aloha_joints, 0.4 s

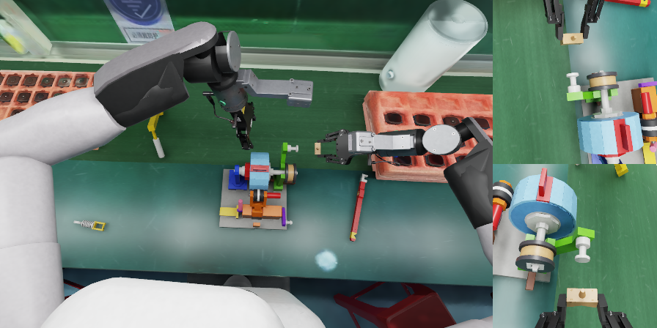R joints 42 74 -53 -91 31 -11 62, 418 -228 199, 17 74 -65, 96 3 29, 31. L joints -89 20 84 -85 -17 58 -77, 433 -32 259, 0 -24 -97, -100 9 -2, 69. Camera 142 -32 841, 33 1 -94, 4 -100 0
[-1.550, 0.350, 1.459, -1.487, -0.288, 1.017, -1.339, 0.98, 0.728, 1.287, -0.926, -1.590, 0.550, -0.189, 1.084, 0.44]

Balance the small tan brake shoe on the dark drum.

[-1.550, 0.350, 1.459, -1.487, -0.288, 1.017, -1.339, 1.00, 0.840, 1.300, -1.095, -1.662, 0.793, -0.092, 1.105, 0.22]
